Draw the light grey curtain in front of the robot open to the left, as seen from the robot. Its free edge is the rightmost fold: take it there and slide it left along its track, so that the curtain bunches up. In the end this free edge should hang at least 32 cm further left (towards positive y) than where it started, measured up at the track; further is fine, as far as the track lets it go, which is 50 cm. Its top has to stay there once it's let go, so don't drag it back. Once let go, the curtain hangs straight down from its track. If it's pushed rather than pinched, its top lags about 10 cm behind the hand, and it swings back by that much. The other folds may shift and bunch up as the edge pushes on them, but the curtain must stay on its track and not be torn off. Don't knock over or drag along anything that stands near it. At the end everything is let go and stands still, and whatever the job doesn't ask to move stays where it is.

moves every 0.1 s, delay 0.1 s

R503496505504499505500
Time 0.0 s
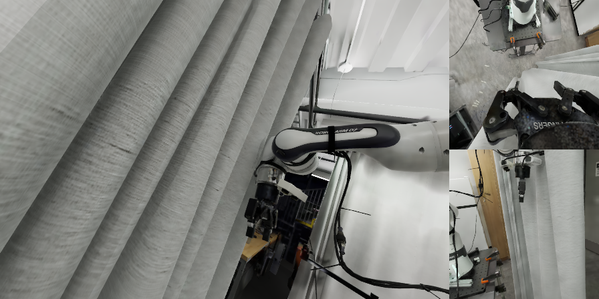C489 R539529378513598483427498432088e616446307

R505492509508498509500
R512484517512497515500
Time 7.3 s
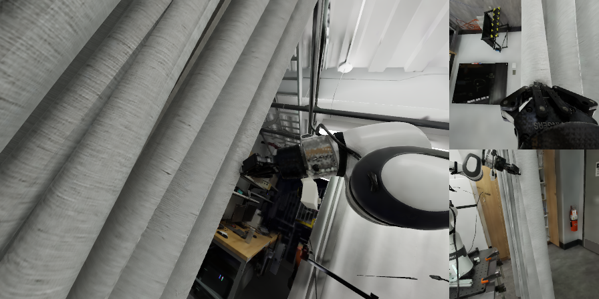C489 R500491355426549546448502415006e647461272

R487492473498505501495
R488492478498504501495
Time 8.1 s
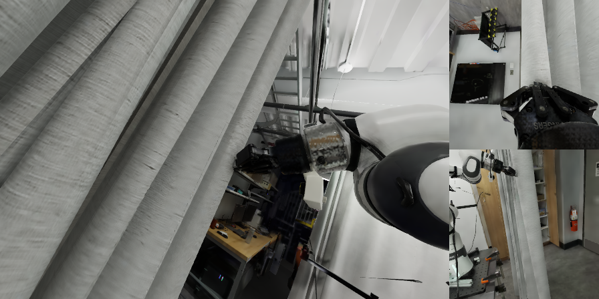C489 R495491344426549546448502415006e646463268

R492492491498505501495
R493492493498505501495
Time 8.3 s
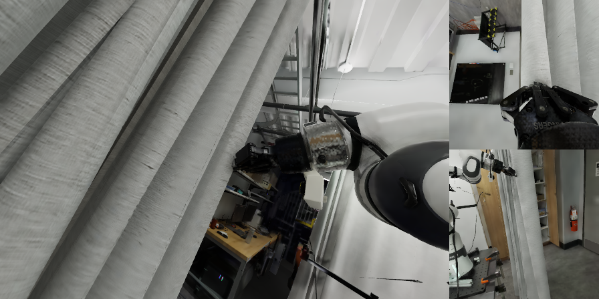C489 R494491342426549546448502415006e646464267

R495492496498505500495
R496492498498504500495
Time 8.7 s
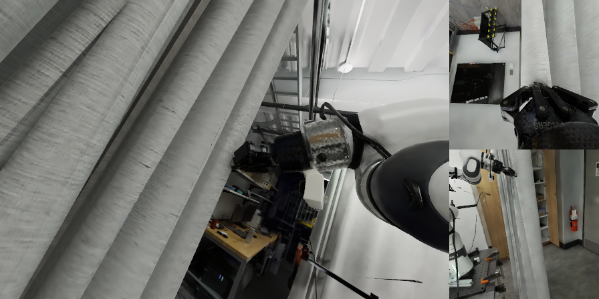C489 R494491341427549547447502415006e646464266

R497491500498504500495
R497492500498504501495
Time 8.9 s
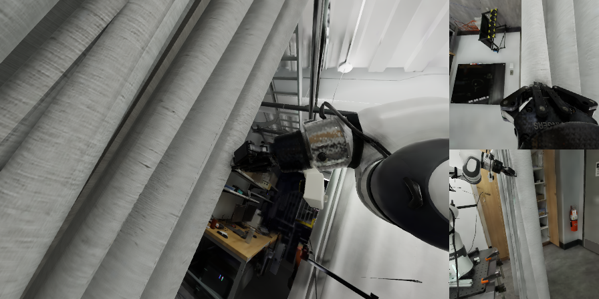C489 R494491341428550547446501416006e645464266

R497492500499503501495
R498492500
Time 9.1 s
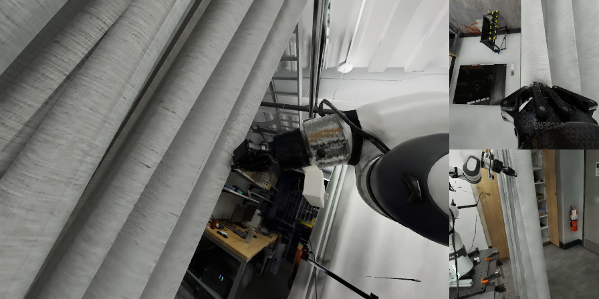C489 R493491341429551548445501417006e644464265

R499493500
R499494500
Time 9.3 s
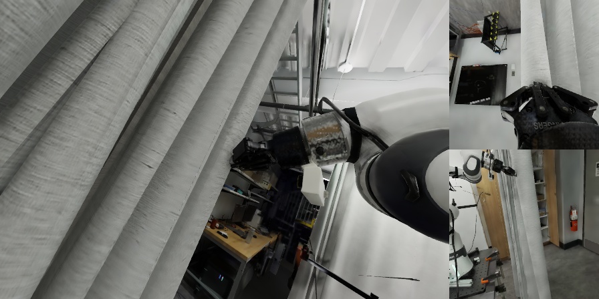C489 R493490341429551549444501417006e644464264

R500495500
R500496500
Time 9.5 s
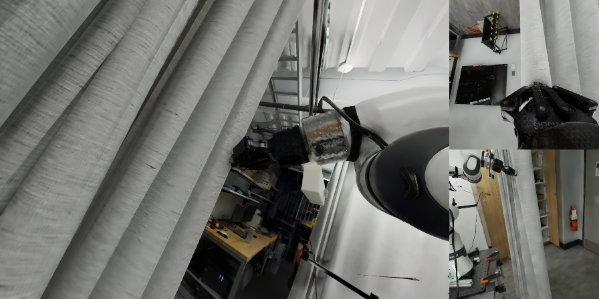C489 R493490341429551549444501417006e644464264

R500497500
R500497500
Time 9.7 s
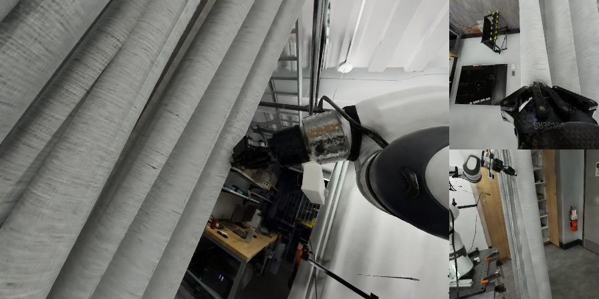C489 R493490341429551549444501417006e644465264

R500497500
R500498500
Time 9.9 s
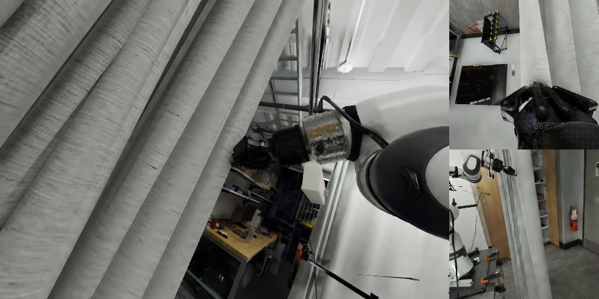C489 R493490341429551549444500417006e644465264

R500498500
R500498500
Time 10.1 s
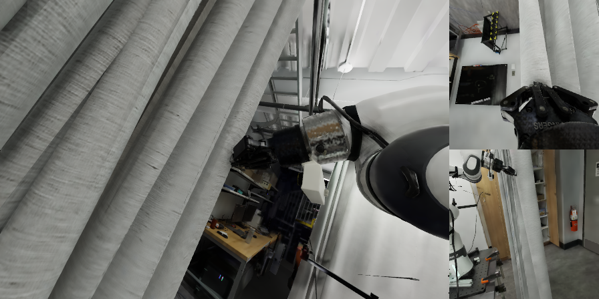C489 R493490341429551549444500417006e644465264

R500498500
R500498500
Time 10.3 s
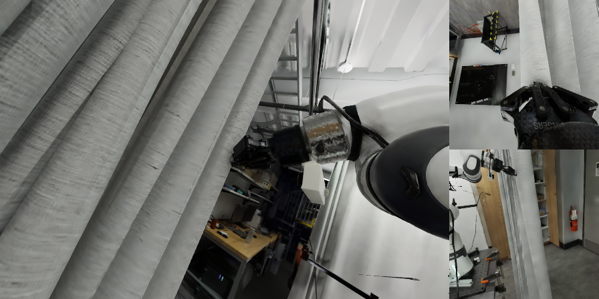C489 R493489341429551549444500417006e644465264

hold
hold
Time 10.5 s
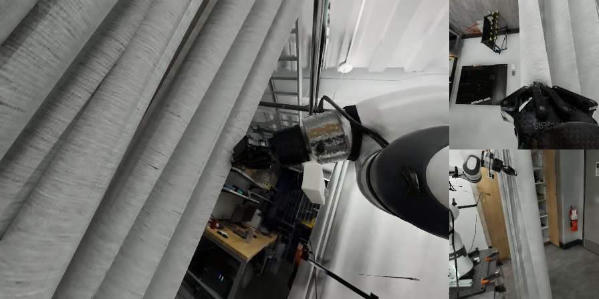C489 R493489341429551549444500417006e644465264

hold
R500499499500499501540
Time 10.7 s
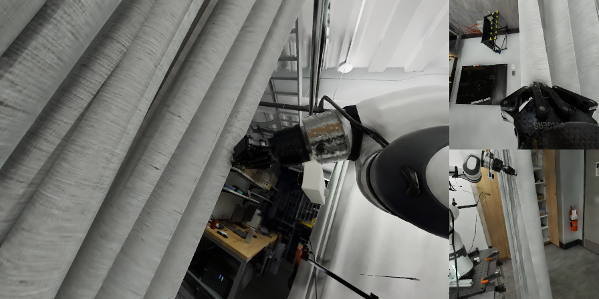C489 R493489341429551549444500417006e644465264

R500499499500499501540
R503501497501499500540
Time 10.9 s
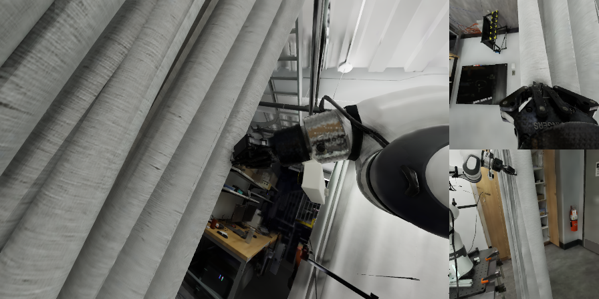C489 R493485341426547549444498417017e644465264

R507514497500499496540
R518518491499500494540
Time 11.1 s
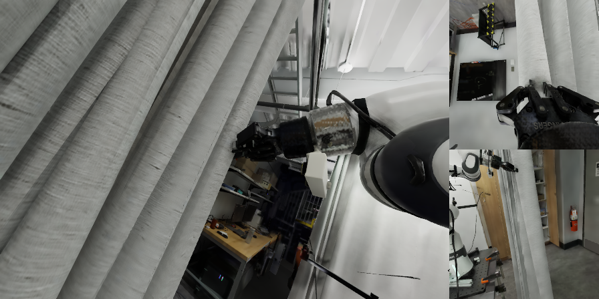C489 R493482340425545549444498417034e645466264

R529516486499500493540
R528520488498500492540
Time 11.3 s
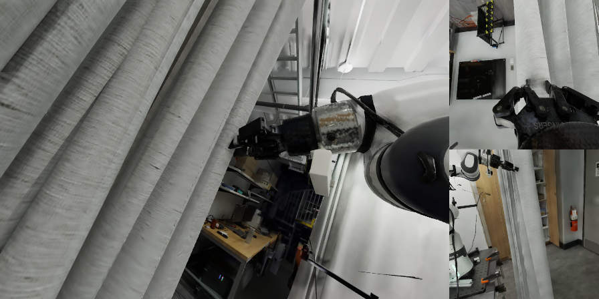C489 R494480338424544549445497417050e648467263

R540511483498501492538
R548504479498501492530
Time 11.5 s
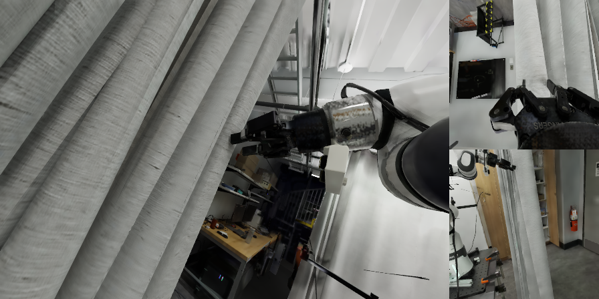C489 R498477335424544548445497416067e652471262

R547494481499501492521
R542486483499501492513
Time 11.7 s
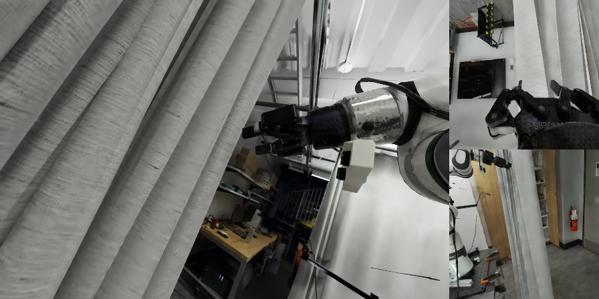C489 R504472331424544548445496416084e658476261

R528497492500501491500
R515511500500501490500
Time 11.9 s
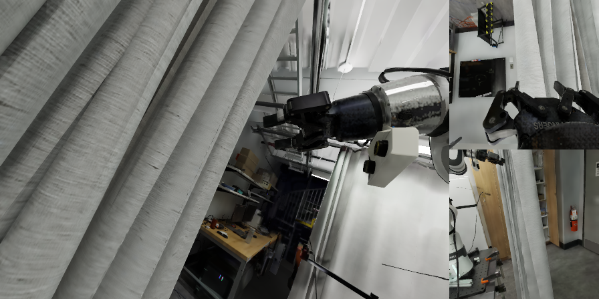C489 R510466328423543548445495416088e662481260

R505525506500501490500
R500531509499501489500
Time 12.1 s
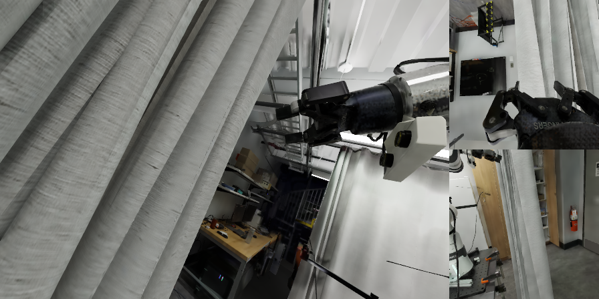C489 R511464327423542548445495416088e663483259

R499531509499501489500
R499531509499501489500
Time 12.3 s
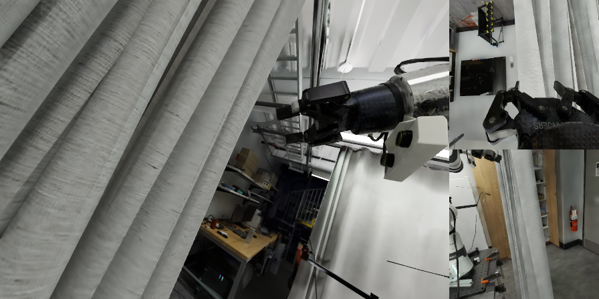C489 R511465327424544548445496417088e663482259

R498525508500501492500
R498517506501500494500
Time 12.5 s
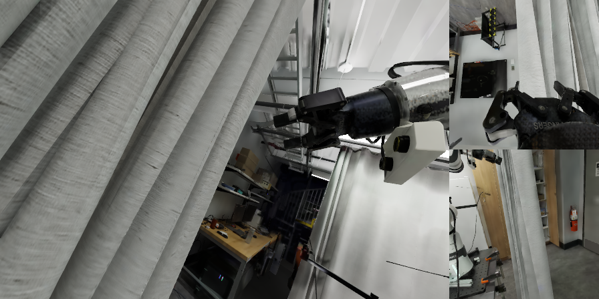C489 R512469328427548548444498417088e663482260

R498510504501500497500
R499503501
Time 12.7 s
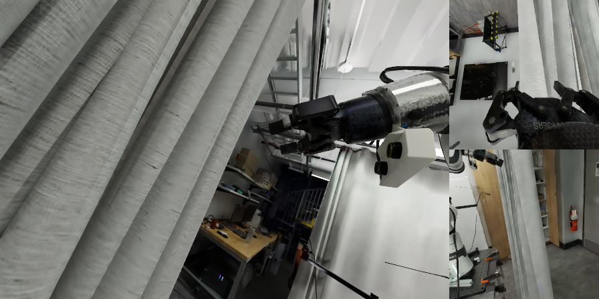C489 R511472329428550548444499417088e662481260

hold
R501498499
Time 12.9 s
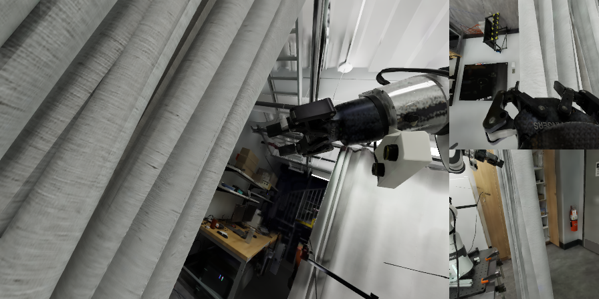C489 R511472329428550548444500417088e662481260

R501498500
R501497500
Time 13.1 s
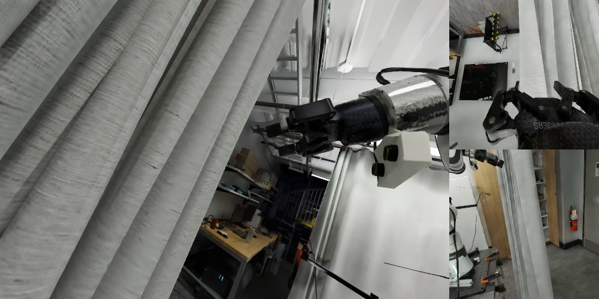C489 R511472329428550548444500417088e662481260

R501497500
R501497499
R501497499
R501497499
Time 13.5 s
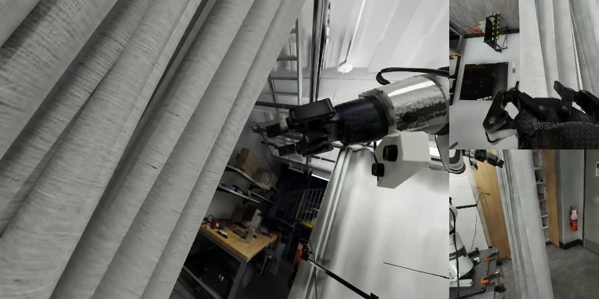C489 R511472329428550548444500417088e662481260

hold
hold
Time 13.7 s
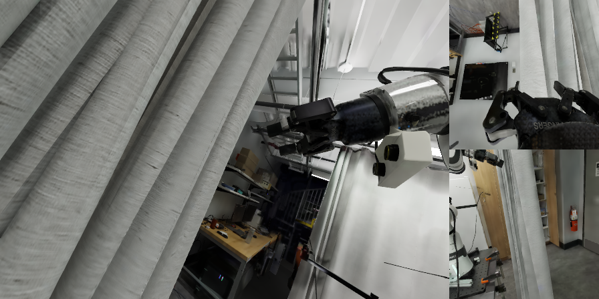C489 R511472329428550549444500417088e662481260

hold
hold
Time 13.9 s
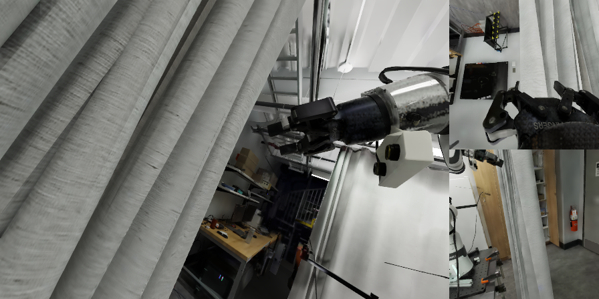C489 R511471329428549549444500417088e662481259

hold
hold
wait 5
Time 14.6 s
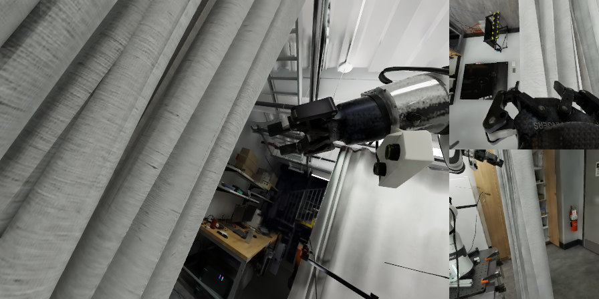C489 R511471329428549549444500417088e662481259

hold
hold
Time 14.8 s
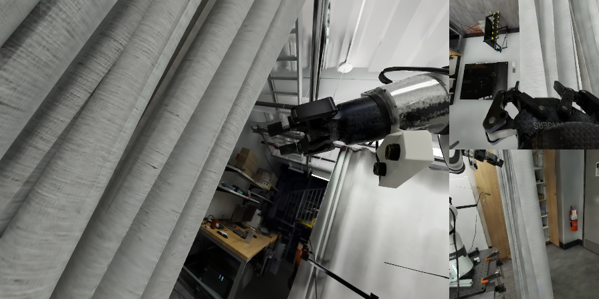C489 R511471329428549549444500417088e662481259

hold
hold
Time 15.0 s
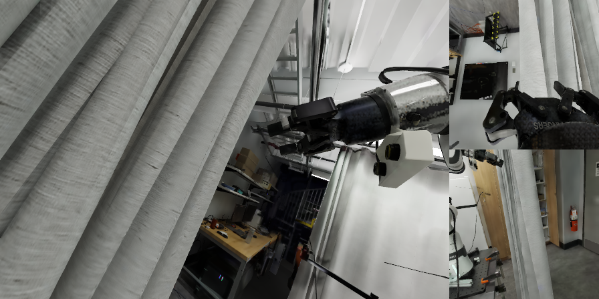C489 R511471329428549549444500417088e662481259

done
